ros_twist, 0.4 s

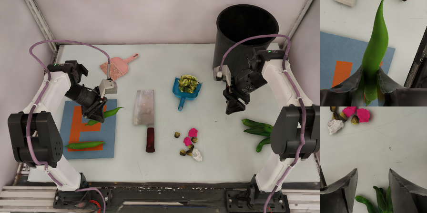R 307 -218 162, -5 61 -79, 96 -19 -20, 46. L 269 244 137, -4 -60 -80, -91 -30 27, 14. Camera -174 6 968, 51 3 -86, 2 -100 -2

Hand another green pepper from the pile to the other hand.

right_twist: {linear: {x: -0.018, y: -0.073, z: -0.028}, angular: {x: -0.38, y: -0.21, z: 0.28}}
right_gripper: {position: 0.046}
left_twist: {linear: {x: -0.011, y: 0.095, z: -0.046}, angular: {x: 0.38, y: -0.22, z: -0.30}}
left_gripper: {position: 0.000}
